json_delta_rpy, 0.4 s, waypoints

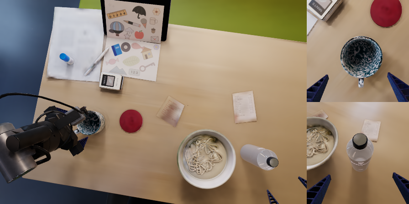R 269 -409 202, 60 38 -70, 53 -84 0, 103. L 330 270 130, 23 -22 -95, -71 -71 -1, 103. Camera 407 16 904, 6 2 -100, 18 -98 -1

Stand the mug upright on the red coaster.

{"right": {"position": {"x": 0.1, "y": 0.0, "z": 0.0}, "rotation": {"roll": 0.1, "pitch": 0.0, "yaw": 0.0}}, "left": {"position": {"x": -2.8, "y": -5.8, "z": 1.2}, "rotation": {"roll": -0.1, "pitch": 0.6, "yaw": -0.9}, "grip": 1.00}}
